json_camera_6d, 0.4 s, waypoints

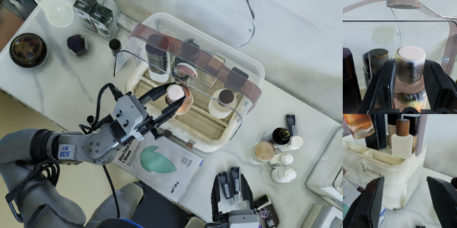R 117 133 665, -6 -94 33, 100 -5 1, 47. L 8 -37 602, 81 -58 5, 58 79 -20, 27. Camera 863, 0 -21 -98
{"right": {"position": [0.117, 0.133, 0.665], "rotation": [-0.005, -0.329, -0.944, 0.998, -0.054, 0.014], "gripper": 0.047}, "left": {"position": [0.008, -0.037, 0.602], "rotation": [-0.079, -0.194, -0.978, 0.579, 0.789, -0.203], "gripper": 0.027}}

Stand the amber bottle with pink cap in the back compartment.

{"right": {"position": [0.117, 0.133, 0.664], "rotation": [-0.001, -0.325, -0.946, 0.999, -0.049, 0.016], "gripper": 0.047}, "left": {"position": [0.051, -0.055, 0.619], "rotation": [0.007, -0.238, -0.971, 0.742, 0.653, -0.155], "gripper": 0.015}}
